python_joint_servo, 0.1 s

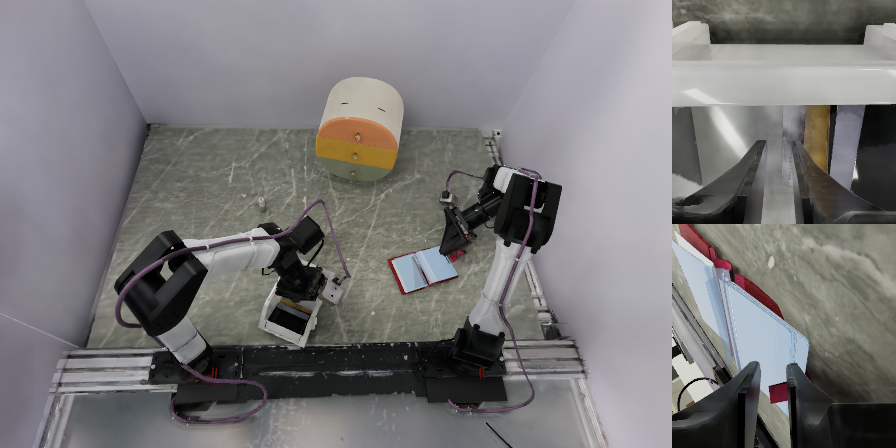R joints -18 137 94 -86 -39 -50, 291 -312 20, -25 76 -61, 18 -58 -80, 18. L joints -47 94 53 -42 23 64, 159 76 26, -22 -35 -91, -92 39 7, 13. Camera -175 35 938, 51 -5 -86, -3 -100 4
right.servo_j([-0.321, 2.388, 1.640, -1.494, -0.688, -0.872])
right.gripper.move(0.018)
left.servo_j([-0.825, 1.646, 0.924, -0.733, 0.406, 1.118])
left.gripper.move(0.013)

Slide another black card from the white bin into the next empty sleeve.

right.gripper.move(0.019)
left.servo_j([-0.820, 1.692, 0.959, -0.741, 0.408, 1.126])
left.gripper.move(0.014)
